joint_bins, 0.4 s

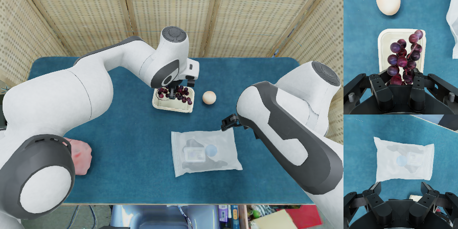R joints 4 -4 -8 -136 19 126 107, 471 -233 211, -5 27 -96, -21 94 28, 85. L joints 8 46 -38 -88 31 123 10, 653 -15 112, 0 -1 -100, -100 7 0, 39. Camera 247 -19 860, 37 1 -93, 5 -100 1

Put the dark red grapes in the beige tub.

128 128 128 128 128 128 128 255 129 128 127 128 129 128 128 0
